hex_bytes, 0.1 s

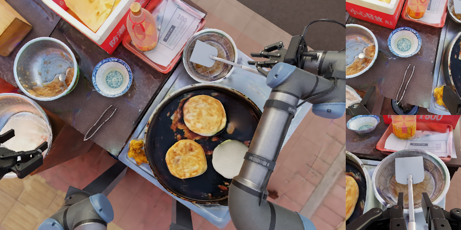R 279 764 207, -74 63 25, 36 6 93, 26. L -380 527 -60, 17 88 44, 94 -2 -33, 88. Camera 953, -2 100 0, 100 2 0

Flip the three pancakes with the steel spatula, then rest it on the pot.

done
